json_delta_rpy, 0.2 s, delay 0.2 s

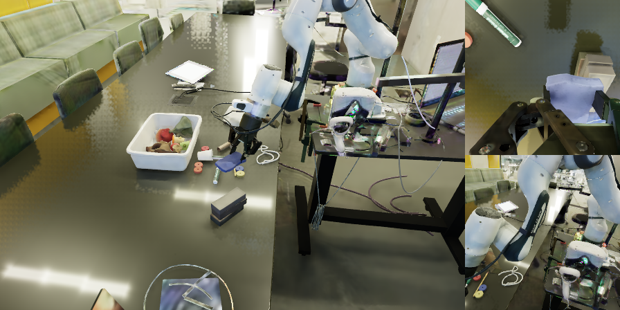R 502 510 168, 30 34 -89, -80 60 -5, 51. Camera 386 1437 833, 12 -81 -58, -99 -14 0

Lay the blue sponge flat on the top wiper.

{"arm": {"position": {"x": -1.0, "y": 18.3, "z": -15.5}, "rotation": {"roll": 0.1, "pitch": 0.0, "yaw": -0.1}, "grip": 0.13}}
